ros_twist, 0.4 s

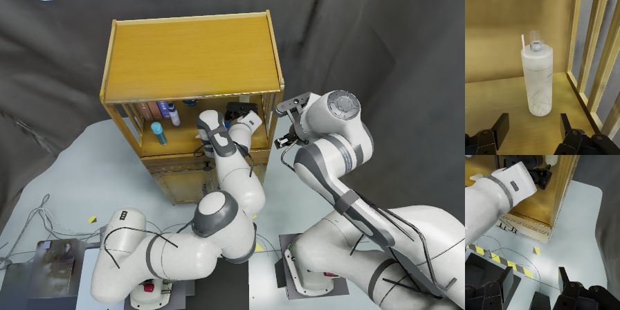R 305 -221 283, 32 12 -94, 35 -94 0, 58. L 605 -102 74, 88 -15 -46, -18 -98 -1, 65. Camera -138 -15 1081, 46 -2 -89, -8 -100 -2

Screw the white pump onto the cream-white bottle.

right_twist: {linear: {x: 0.000, y: 0.000, z: 0.000}, angular: {x: 0.00, y: 0.00, z: 0.00}}
right_gripper: {position: 0.058}
left_twist: {linear: {x: 0.018, y: -0.005, z: -0.007}, angular: {x: -0.02, y: -0.01, z: -0.01}}
left_gripper: {position: 0.065}
